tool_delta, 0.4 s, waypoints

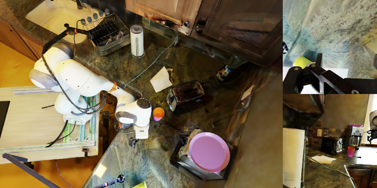R 7 1115 230, -6 94 -34, 68 29 68, 88. Camera 1281, 2 89 45, 100 -2 0

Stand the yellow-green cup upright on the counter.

R452469535512497560500
